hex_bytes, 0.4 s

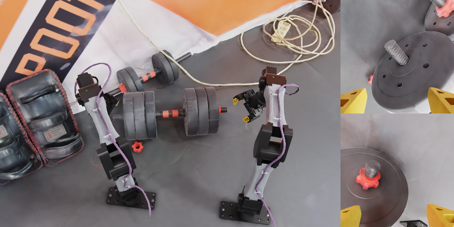R 292 1086 702, -42 90 14, 48 35 -81, 65. L -246 1048 674, 15 92 36, 50 -38 78, 61. Camera 1265, 0 84 53, 100 0 0

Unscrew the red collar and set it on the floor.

8617019C67D665EAD74F781879F97B7DE7A64B65AA
